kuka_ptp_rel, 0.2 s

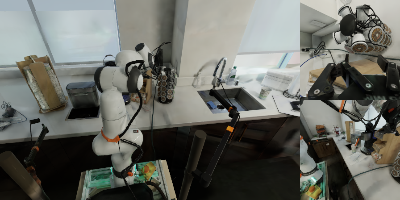R joints 7 1 -32 -112 -24 153 -81, 640 -321 359, 50 -44 -74, -78 13 -61, 69. Camera -516 -86 915, 79 -12 -59, -15 -99 0

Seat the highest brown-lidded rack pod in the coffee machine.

PTP_REL {A1 -0.92, A2 2.58, A3 0.22, A4 1.06, A5 2.31, A6 1.47, A7 -1.52}
GRIP(68.3)
